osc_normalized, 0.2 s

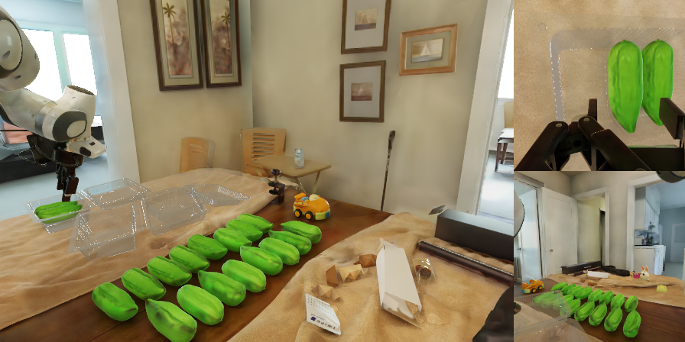R 378 673 109, -20 35 -92, 2 94 35, 63. Camera 201 -448 435, 64 72 -27, 75 -66 -2

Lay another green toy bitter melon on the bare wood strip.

[-0.027, 0.049, -0.120, -0.008, -0.001, 0.006, -0.44]
